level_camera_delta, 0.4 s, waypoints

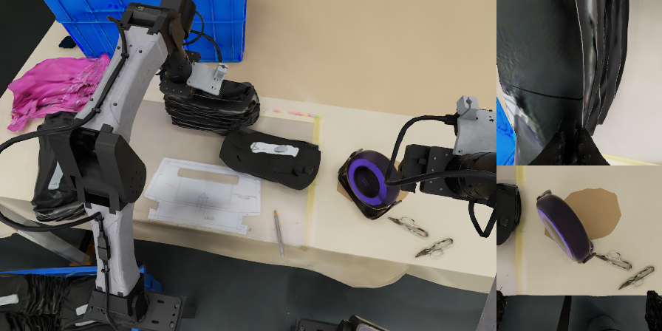R 298 454 206, 8 90 43, 98 0 -18, 94. L -141 584 490, 5 96 27, -24 27 -93, 9. Camera 752, 0 90 44, 100 0 0

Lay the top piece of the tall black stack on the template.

R500500500 L500433477517499496491
